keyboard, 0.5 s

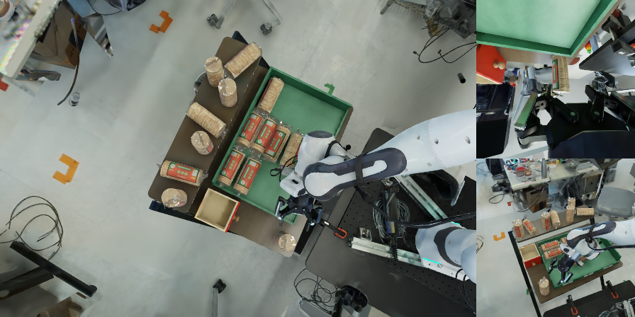R 185 1099 -90, -13 60 -79, 98 -2 -18, 84. Camera 1225, 0 99 12, 100 0 0

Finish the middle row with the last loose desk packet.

-
